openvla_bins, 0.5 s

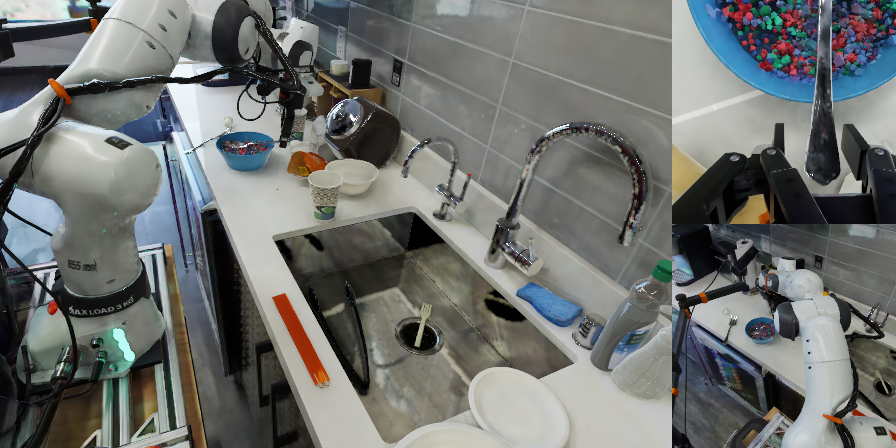R -161 -251 1322, -24 82 51, -10 -55 83, 45. Camera 798, 6 -82 -57

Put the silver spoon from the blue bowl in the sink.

128 128 128 129 128 128 0
